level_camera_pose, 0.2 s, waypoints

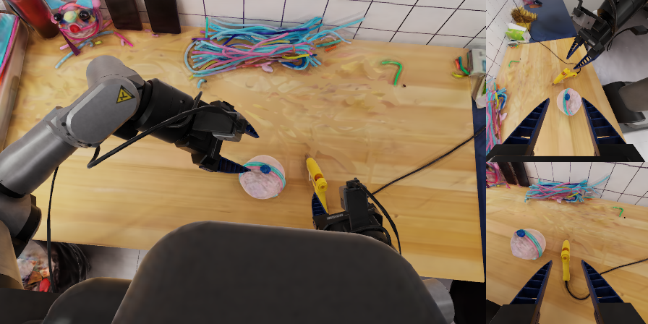R 186 783 125, -16 68 71, 98 0 22, 60. L 8 694 197, 75 64 -18, -24 0 -97, 64. Camera 906, 0 97 25, 100 0 0
R547696281484568571598500522060 L502674299575564482476500403064

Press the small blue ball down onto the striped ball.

done
